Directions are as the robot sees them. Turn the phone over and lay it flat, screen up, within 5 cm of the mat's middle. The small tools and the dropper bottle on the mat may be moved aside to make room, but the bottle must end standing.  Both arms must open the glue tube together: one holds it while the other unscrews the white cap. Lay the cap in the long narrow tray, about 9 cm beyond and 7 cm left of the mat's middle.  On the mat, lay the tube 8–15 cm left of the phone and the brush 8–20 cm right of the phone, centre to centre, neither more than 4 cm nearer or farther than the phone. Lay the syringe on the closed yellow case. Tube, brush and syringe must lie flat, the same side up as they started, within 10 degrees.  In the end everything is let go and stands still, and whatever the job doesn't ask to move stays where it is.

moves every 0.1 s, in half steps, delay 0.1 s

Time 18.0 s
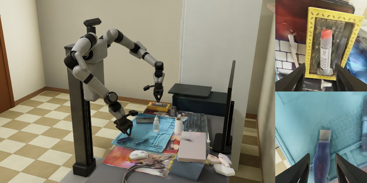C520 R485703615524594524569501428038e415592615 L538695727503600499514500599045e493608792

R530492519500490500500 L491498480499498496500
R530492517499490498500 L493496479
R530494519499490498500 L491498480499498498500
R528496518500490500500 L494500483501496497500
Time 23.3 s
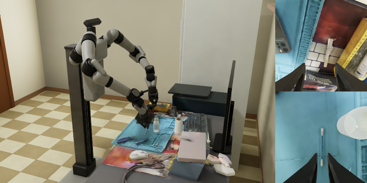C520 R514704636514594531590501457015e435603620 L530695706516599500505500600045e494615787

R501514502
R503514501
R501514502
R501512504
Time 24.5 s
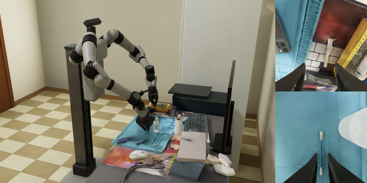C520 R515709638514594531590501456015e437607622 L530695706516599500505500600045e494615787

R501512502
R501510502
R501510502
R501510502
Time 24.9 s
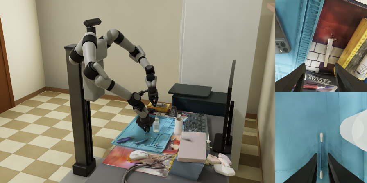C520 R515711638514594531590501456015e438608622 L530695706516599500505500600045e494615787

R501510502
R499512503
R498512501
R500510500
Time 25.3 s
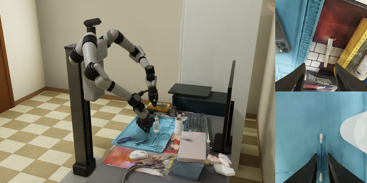C520 R515712638514594531590501457015e438609622 L530695706516599500505500600045e494615787

R500510500
R500500500
R500500500500500500500
R498500501
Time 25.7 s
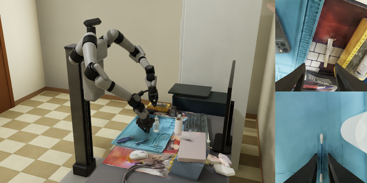C520 R515712638514594531590501457015e438609622 L530695706516599500505500600045e494615787

R498498501
R496498499
R493498498
R494498496
R497498497
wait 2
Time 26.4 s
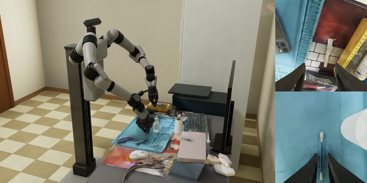C520 R515712638514594531590501457015e438608622 L530695706516599500505500600045e494615787

R498498501500500500485 L500500500500500500540
R497500499500500500485 L500500500500500500540
L500500500500500500531
L500500500500500500512
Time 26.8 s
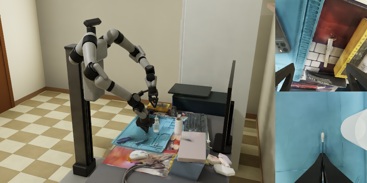C520 R514711637514594531590501457001e438608622 L530695706516599500505500600086e494615787

hold
hold
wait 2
R499490496500504500500
R495478493500510500500
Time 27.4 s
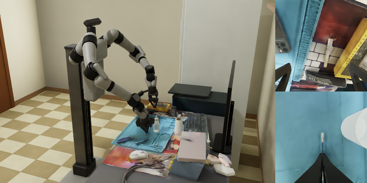C520 R514711638514594531590501456001e437608622 L530695706516599500505500600090e494615787

R498476488500510500500
R496482478497512499500
R491488476497516499500
R486488473500518500500
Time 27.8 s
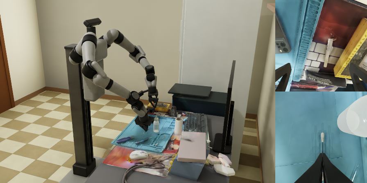C520 R513707635517594529586500448001e435605620 L530695706516599500505500600090e494615787

R489490476500514500500
R491492476500512500500 L496502489
R494492477500514500500 L492504477499498498500
R491494476500516500500 L487506471
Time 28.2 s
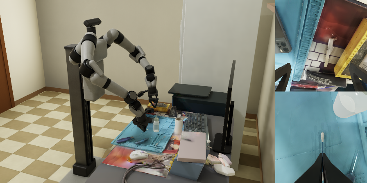C520 R510706631519594528580501440001e432603619 L530695704517599500504500600090e494616786

R491496476499514498500 L485506471499498498500
R492496477499514498500 L487504471
R494498477500516500500 L487504471499498498500
R490502478500514500500 L487504471499498498500
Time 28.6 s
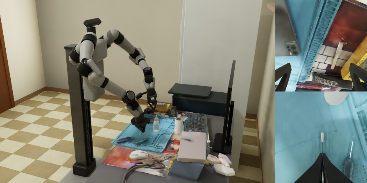C520 R509705626523594525574500433001e430602618 L527696699518598500502500600090e494619783

R489502476500514500500 L487506471499498496500
R487502477500516500500 L487506471
R492502477500516500500 L487506471501498497500
R493502486500510500500 L493504481
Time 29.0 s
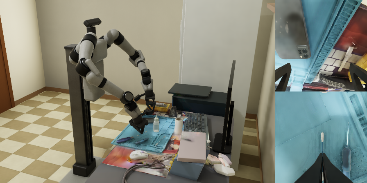C520 R506706622525594523567500426001e428601617 L525697693521598500501500600090e494622780

R493504486500508500500 L494506483
R494506483500510500500 L494508483501498497500
R493508481500512500500 L491508476
R491508482500512500500 L489508476499498498500e505500479
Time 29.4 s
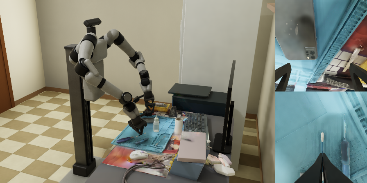C520 R505706620527594522563500422001e427602617 L523697689522597500500500600090e495624776

R491506482500512500500 L496506482e506496481
R492506484500510500500 L498502484
R495506487500508500500 L503496480
R496506489500506500500 L503498484499498496500
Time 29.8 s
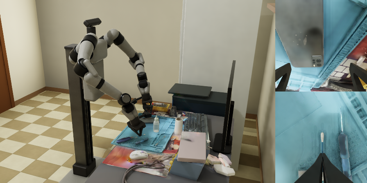C520 R504707618528594520559500419001e426602617 L520699686522598500500500600090e495625773

R497506491500506500500 L504500488
R498508490 L502502489
R498508490 L498504490e507492485
R499508492500504500500 L499504492e508490487
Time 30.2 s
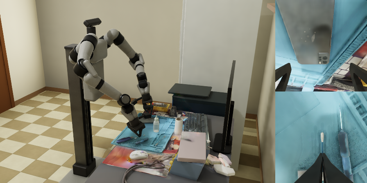C520 R503708617528594519557500418001e425602617 L520699683523597500498500600090e495625771

R500506494 L500500489499498498500
R502506493500504500500 L505496485
R499506492 L504498488
R500506494500504500500 L503500490
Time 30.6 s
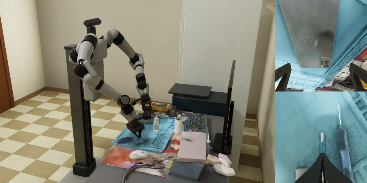C520 R503709616528594519556500417001e425603617 L519700681524597500497500600090e496625769

R501506496 L503500490499500496500
R502506495502504499500 L502500489e508490487
R502506495 L498502490e507488485
R501506496500504500500 L503498486499500498500
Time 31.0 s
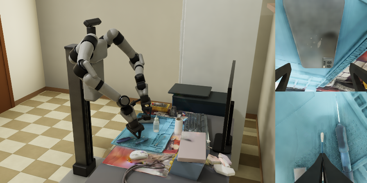C520 R502710615528594518554500416001e425603617 L518701681525597501498499600090e496625768

R502506499 L505496485
R504506499 L505498490
R504504501 L507498495
R504502499 L508500499
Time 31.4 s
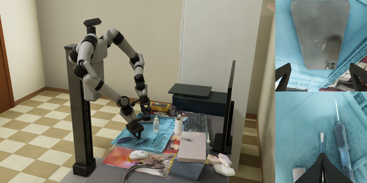C520 R502710615529594518554500416001e425604617 L517700678525597500498500600090e496625766

R504502499 L508500499
R504502499 L508498499
L506498500
hold
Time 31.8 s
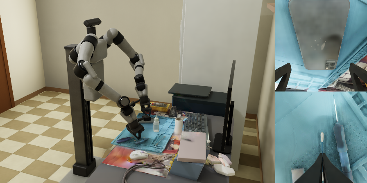C520 R502710615529594518554500416001e425604617 L518700679525597501497500600090e496625766

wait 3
R500500500500502500514 L502504499
R500500500500502500512 L502506499
R500500500500500500509 L502510499
L499510498
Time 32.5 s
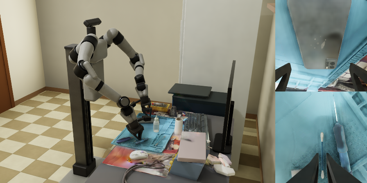C520 R503711615529594518553500415011e425604617 L519701679526597501497500600090e496625766

L499510498
L499510498
L497512499
L497514499
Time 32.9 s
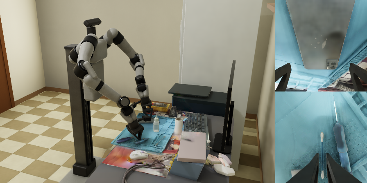C520 R503711615529594518553500415011e425604617 L520703679526596501497500600090e496625765

L496510499e502496495
R500496500 L497508499e502494495
R497494499 L497508499
R497490497 L499510498
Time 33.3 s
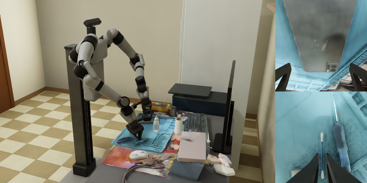C520 R503711615529594518553500415011e425604617 L521704679526597501497500600090e496625764

R494490494 L497510499
R494490496 L496512499
R496486495 L497512499
R497488497 L496510499
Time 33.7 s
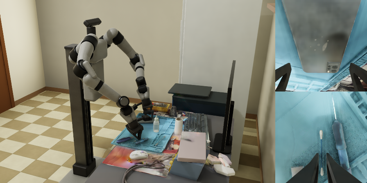C520 R502709614529594518553500415011e425603616 L522705678527596500496501600090e496625764

R495490498 L494510500
R493490498 L496512499
R493488498 L496514499
R494488496 L494514500
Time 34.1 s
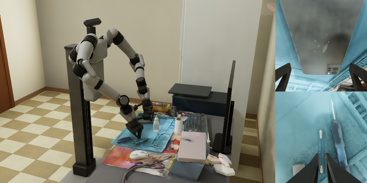C520 R502708614530594518552499415011e424602616 L522707679527596501496500600090e496626763

R492488496 L493512498
R491488499 L496512499
R493492498 L494510500
R496492499 L494510500
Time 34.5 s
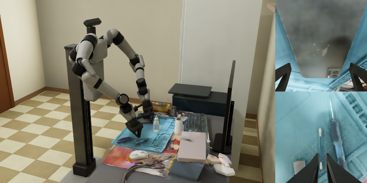C520 R502706613530594517552499415011e423601616 L522709679526596501496500600090e496626763

R494490500 L493508498
R493486498 L493508498
R495488498 L493508498
R495488498 L493510498
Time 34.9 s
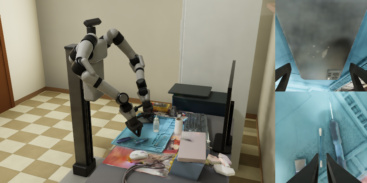C520 R502704613530594517552499415011e423599616 L523709679526596501496500600090e496627763

R494488500 L492510501
R494488500 L492508501
R494488500 L494506500
R494488500 L494506500
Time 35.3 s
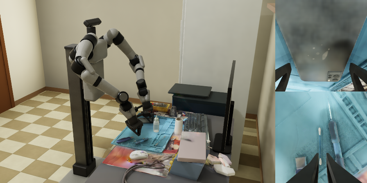C520 R501702613530594517552499415011e422598616 L523710679526596501496500600090e496627762

R494488500 L491508499
R495488498 L491508499
R496492499 L496506499
R494496502 L496506501
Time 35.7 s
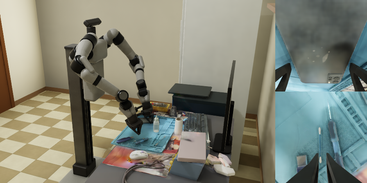C520 R502701613530594517552499415011e422597615 L522711679526597501497500600090e495627762

R494498502 L496508499
R494498500 L496510499
R494498500 L496510499
R500500500 L500500500
